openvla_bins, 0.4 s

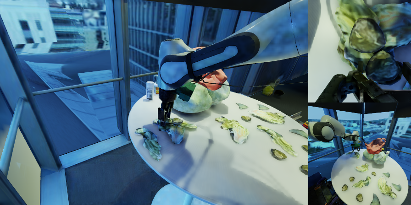R 52 82 686, -3 88 48, -41 43 -81, 66. Camera 444, 5 -87 -48

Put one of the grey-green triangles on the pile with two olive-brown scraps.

132 116 118 128 128 128 219
